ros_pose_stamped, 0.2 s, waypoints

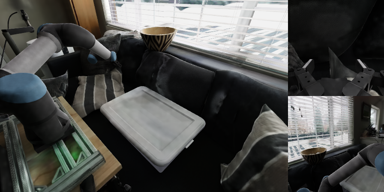R 697 551 198, 56 -26 -79, -11 -97 23, 85. Camera 37 -537 781, 52 59 -61, 72 -69 -5
pose: {position: {x: 0.6972, y: 0.5510, z: 0.1977}, orientation: {x: 0.945, y: -0.019, z: 0.301, w: 0.129}}
gripper: {position: 0.0848}

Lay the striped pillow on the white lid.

pose: {position: {x: 0.6940, y: 0.5439, z: 0.1758}, orientation: {x: 0.941, y: -0.026, z: 0.299, w: 0.159}}
